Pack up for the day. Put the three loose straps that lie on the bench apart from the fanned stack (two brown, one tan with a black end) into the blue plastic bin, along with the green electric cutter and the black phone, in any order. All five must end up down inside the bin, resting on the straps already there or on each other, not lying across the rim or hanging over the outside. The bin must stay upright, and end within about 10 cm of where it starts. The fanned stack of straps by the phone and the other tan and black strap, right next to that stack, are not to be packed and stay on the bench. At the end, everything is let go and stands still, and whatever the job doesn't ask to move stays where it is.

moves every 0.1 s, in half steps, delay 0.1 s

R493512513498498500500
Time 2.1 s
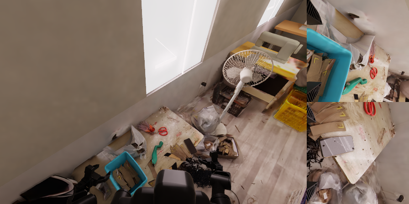C548 R606813377484561578598502519094e587771251 L413777339536559573590500456095e437755224

R488524527496496498500
R482532541496494498500e535496535
R480538546494494497500e542494542
R480542546492492497500
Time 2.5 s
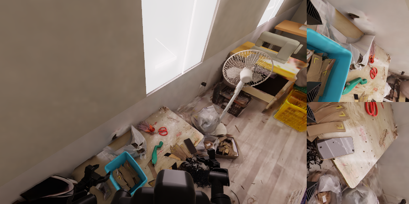C548 R603818383482563576598501522094e590771257 L413777339536559573590500456095e437755224

R474540548494492497500
R478540548494494497500
R478540548494494497500e521488556
R478540548494494497500e525486558
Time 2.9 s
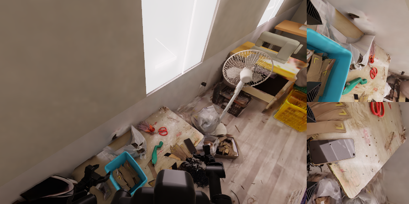C548 R598826393480566572596501526094e593770268 L413777339536559573590500456095e437755224

R480542546494492495500
R478538544494492497500
R485532537496496498500
R485524529496496500500
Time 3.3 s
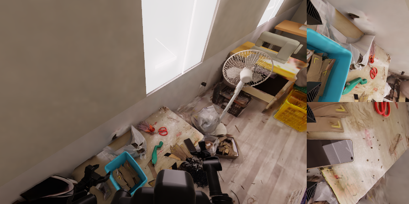C548 R595834402478569569595500531094e596767279 L413777339536559573590500456095e437755224

R489516515e512488525
R493510515e514488521
R497514514498498496500
R493514513
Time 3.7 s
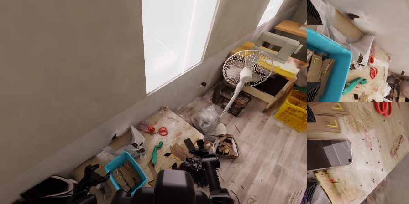C548 R593838405477571567595500532094e597765285 L413777339536559573590500456095e437755224

R493508513498498500500
R493510511
R493508513
R491510511498498500500e508488519
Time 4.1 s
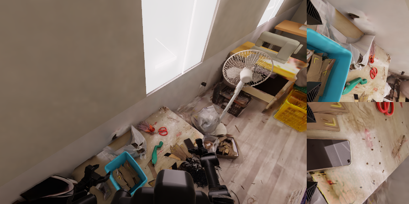C548 R592839408477571566594500533094e596763289 L413777339536559573590500456095e437755224

R493508509e511488517
R504504504
hold
hold
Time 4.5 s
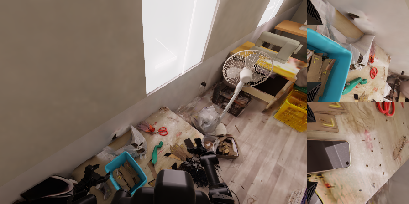C548 R591841409477572565594500534094e597762292 L413777339536559573590500456095e437755224

hold
R504514500500498500500
R508528503
R510544501
R506550501500498500500
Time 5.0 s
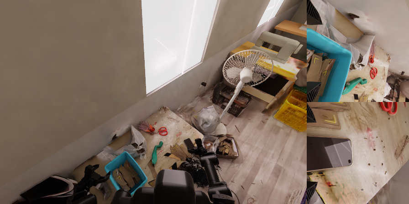C548 R592844410476572566594500534094e596761295 L413777339536559573590500456095e437755224

R502542498
R500534496
R496516500498498500460
R496506498498498500460
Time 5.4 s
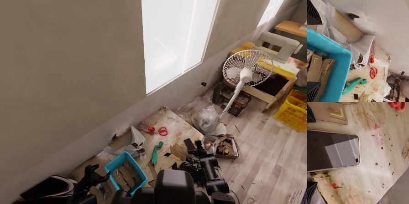C548 R593852410476572565594500535093e594758301 L413777339536559573590500456095e437755224

R496498502500500500460
R496500500500500500460
R496498500500500500460
R496498500500500500460
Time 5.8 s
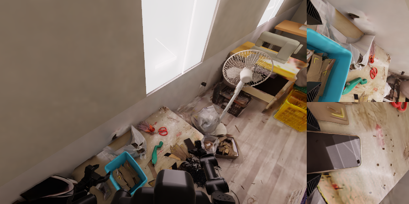C548 R593852410476572565594500535073e593757302 L413777339536559573590500456095e437755224

R498498500500500500460
R500484502
R500470502e525510472
R500454504
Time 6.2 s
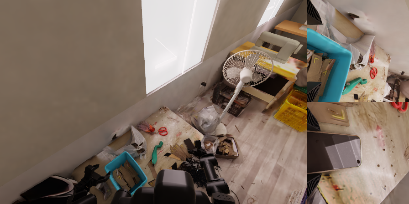C548 R593851409476573564594500535073e595758299 L413777339536559573590500456095e437755224

R498448504
R493444505
R497442506
R499462506
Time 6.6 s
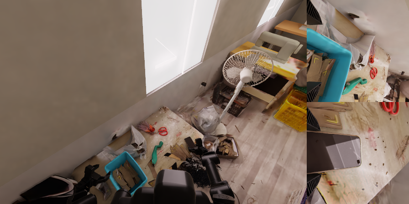C548 R593842409476573564594500535073e599760294 L413777339536559573590500456095e437755224

R500484504
hold
hold
R500496504
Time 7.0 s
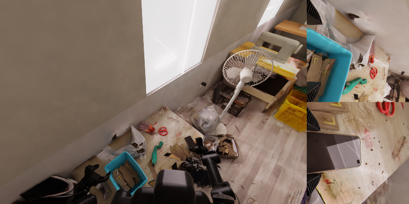C548 R593839409476573564594500535073e601760292 L413777339536559573590500456095e437755224

R500496504
R500496502
R500496502
hold
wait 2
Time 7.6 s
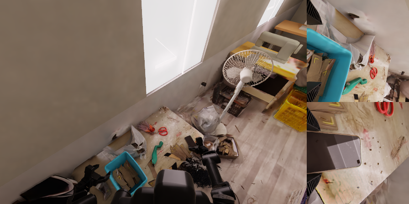C548 R593838410476572565594500535073e601760291 L413777339536559573590500456095e437755224

R479480488500496500490
R456460476500494500490
R431438468502490502490
R421428463502488502490
R419426461504486500490
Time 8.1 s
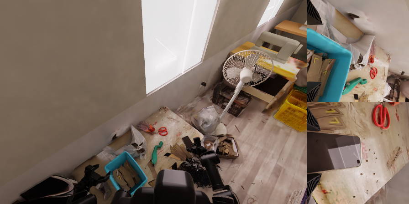C548 R583830404473573563592500540073e602762285 L413777339536559573590500456095e437755224

R419426461504486500490
R417428457502486500490
R417426459502488500490
R423434463502488500490
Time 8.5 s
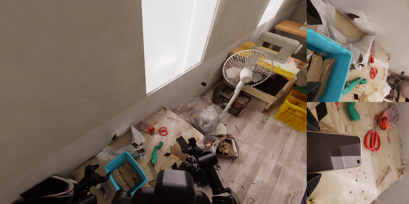C548 R568815396467572561588500547073e603764279 L413777339536559573590500456095e437755224

R425442465502488502490
R431456466502488502490
R435464468502488502490
R437474468500490502490
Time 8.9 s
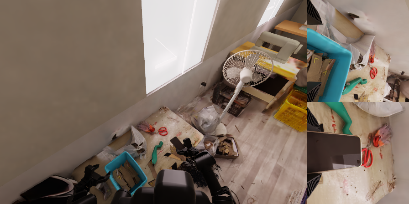C548 R555805389463571559584500553073e602765278 L413777339536559573590500456095e437755224

R435478468500490502490
R433484466500488502490
R433488466502488500490
R433494466502488500490
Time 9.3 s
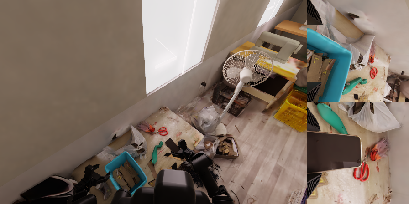C548 R542800382458571556580500560073e599766278 L413777339536559573590500456095e437755224

R431498464500486502490
R433500464500486502490
R435498466500488502490
R435498466500488502490
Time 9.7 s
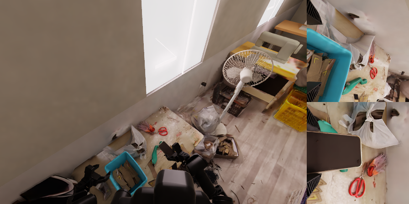C548 R529800375452571552574500567073e597767277 L413777339536559573590500456095e437755224

R433498466500488500490
R433498466502488500490
R433494466502486502490e491500509
R435496466502486502490e493500511
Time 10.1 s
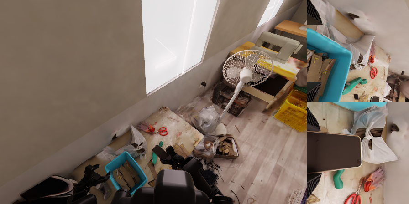C548 R516800368448571548568500573073e593768278 L413777339536559573590500456095e437755224

R437496468502486500490
R433498466500488502490
R433496466500488502490
R437500466500488500490
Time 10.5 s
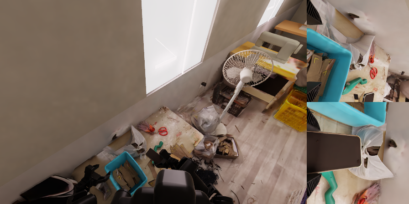C548 R504800361443570544562501579073e591768279 L413777339536559573590500456095e437755224

R437500468502488500490
R435500466502486500490e482498519
R435498466500486502490e482496523
R435496468500488502490
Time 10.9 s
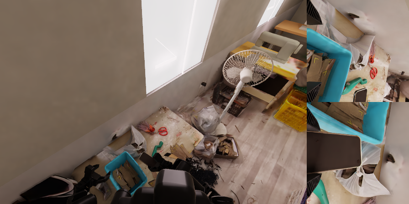C548 R491800354440570539554500584073e586768282 L413777339536559573590500456095e437755224

R435498468502488500490
R433500466502486500490
R435498468500488500490
R460498480500492502490
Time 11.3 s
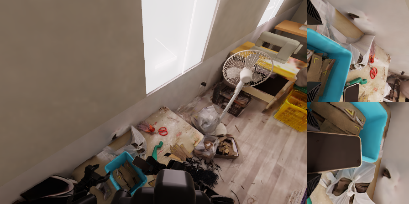C548 R479800348436569534547500588073e581768285 L413777339536559573590500456095e437755224

R465498483500494502490e494494520
R464502481500494500490e492492523
R461500483502492500490
R475498488
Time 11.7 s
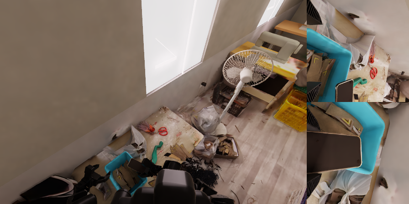C548 R472800344435569531544501590073e579767288 L413777339536559573590500456095e437755224

R479502490500496500490
R477502490
R477502488500496500490e496492518
R481502490e502492520
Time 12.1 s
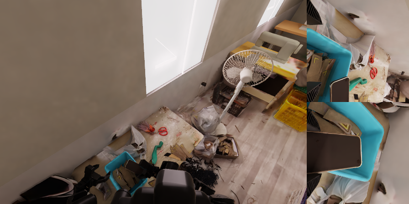C548 R467801341433569529541501591073e576767289 L413777339536559573590500456095e437755224

R488504499502496500490
R486504495
R487504491
R485502493500498500490
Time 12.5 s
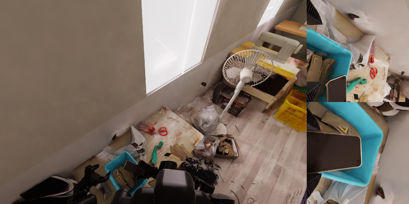C548 R465801340433569528539500592073e576766291 L413777339536559573590500456095e437755224

R489500493e499494512
R494500497e503494512
hold
hold
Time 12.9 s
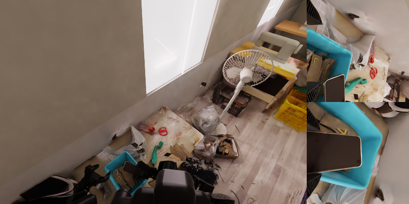C548 R463801339432568527538501592073e576765293 L413777339536559573590500456095e437755224

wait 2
R485506493502498500490
R469512485502496500490
R458524474500494500490
R454530474500494500490
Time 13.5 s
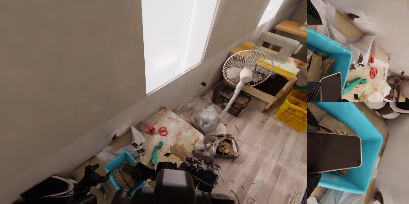C548 R459804338432568527537500593073e574765293 L413777339536559573590500456095e437755224

R458540474498494500490e481496508
R462544477498494500490e483494511
R473550486
R475548486
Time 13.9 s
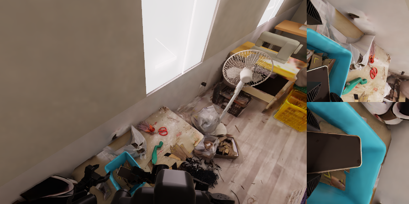C548 R451812334431568524533500594073e570765294 L413777339536559573590500456095e437755224

R483540486500498500490
R487532487
R491522491
R493514493
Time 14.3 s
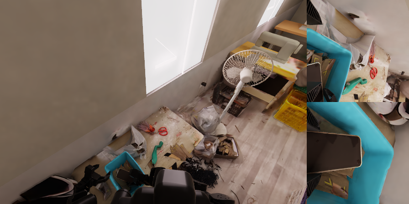C548 R449819332431568524533500594073e568765293 L413777339536559573590500456095e437755224

R496504498500498500516
R496498500500498500516
R496498498500500502514
R496500496500500500507
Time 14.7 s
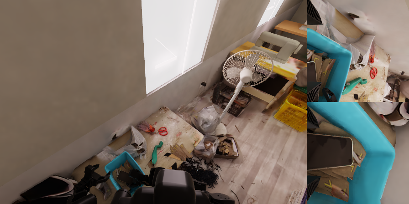C548 R448820332431568524532499595083e568765294 L413777339536559573590500456095e437755224

R501504494
R500504496
hold
hold
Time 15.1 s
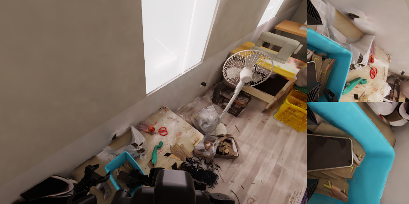C548 R448820332431568524532499595088e568765294 L413777339536559573590500456095e437755224

R520474504
R539446507
R558420521502504502500
R568412522
R572424522502506502500
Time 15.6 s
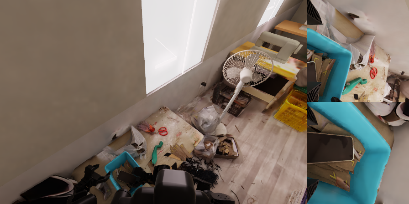C548 R457810332432569523533500594088e575764295 L413777339536559573590500456095e437755224

R572438524502508502500
R541468512
R512488505
hold
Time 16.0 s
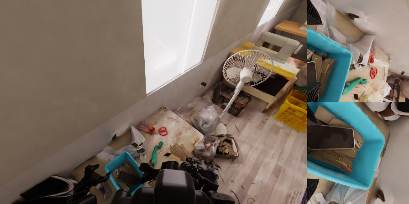C548 R468800336432568526536500593088e583764295 L413777339536559573590500456095e437755224

Re505496507
Re505496507
R504500504
hold
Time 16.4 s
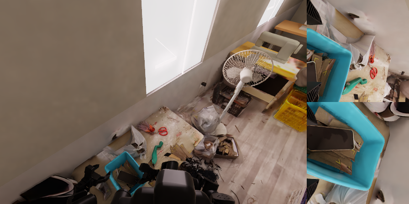C548 R468800336432568526536500593088e584763295 L413777339536559573590500456095e437755224

hold
hold
hold
hold
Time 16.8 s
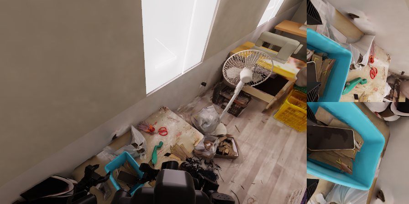C548 R468800336432568526536500593088e584763295 L413777339536559573590500456095e437755224

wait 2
Le483480484
Le466460471
L498504496e459448468
L498504496e457444468
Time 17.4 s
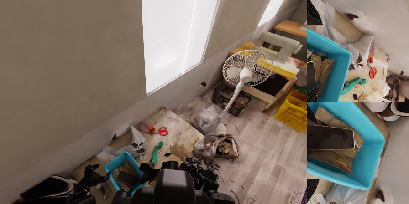C548 R468800336432568526536500593088e584763295 L414777339536558573590500456095e434751221

Le452436470
Le448430471
Le446424473
Le446418477
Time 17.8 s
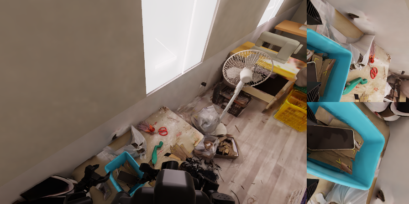C548 R468800336432568526536500593088e584763295 L413777338536559573589501455095e426741216

Le445416481
Le445414487
Le446412493
Le448412499
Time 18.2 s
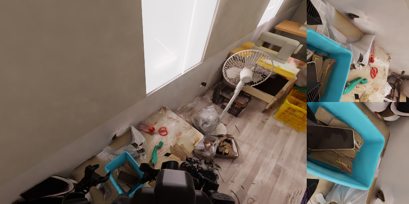C548 R468800336432568526536500593088e584763295 L413777338536559572589501455095e418729213

Le449410504
Le449410510
Le461430511
hold
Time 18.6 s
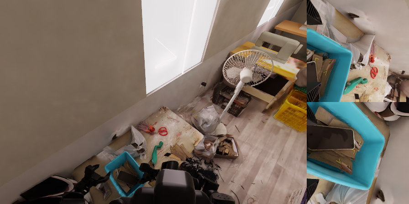C548 R468800336432568526536500593088e584763295 L413777338536559572589501455095e412717213

L499496506
L501496506
hold
hold
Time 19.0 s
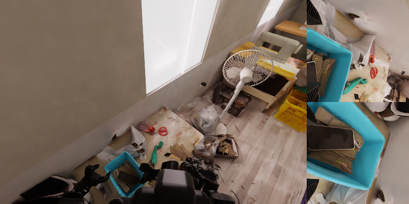C548 R468800336432568526536500593088e584763295 L414777338536559572590500456095e410713214

hold
hold
hold
hold
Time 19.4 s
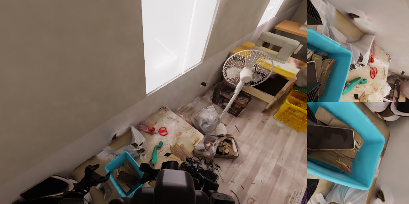C548 R468800336432568526536500593088e584763295 L414777338536559573590500456095e409712214

hold
R512500503 L510504501498498500500
R524500506500502500500 L522508504494496501500
R528496506500504500500 L534510505494496499500
R516494503 L526504504496498500500
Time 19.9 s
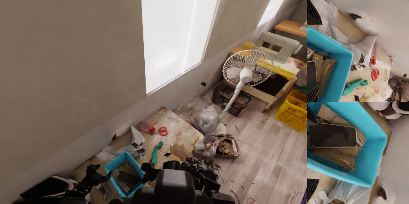C548 R471800337433569527537500593088e586763295 L415778339533561572591500458095e408712215

R518496502500502502500 L524506502496498500500
R524496504500504502500 L528508504494496501500
R528498504 L534510505494496499500
R526496504500504500500e528492498 L536506505494496499500
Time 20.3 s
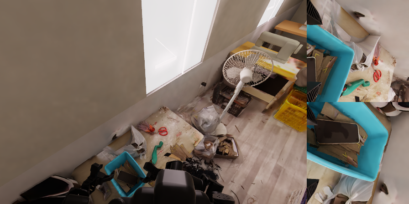C548 R475800338433568529539500592088e590763294 L419780340531563571592499461095e408712216

R524496504 L530508505494496499500
R524494506502502500500 L532506505496498500494
R524494504502504502500 L532508505496496502494
R526494504 L534508505494496501495
